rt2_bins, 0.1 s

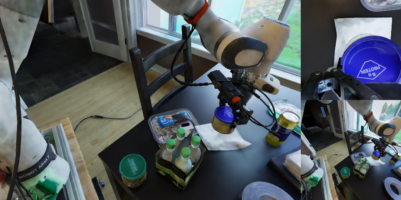R 618 -162 104, -14 4 -99, 34 94 -1, 82. Camera 156 -402 593, 38 65 -66, 85 -52 -2

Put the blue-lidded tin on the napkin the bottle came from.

0 128 128 128 128 128 128 135
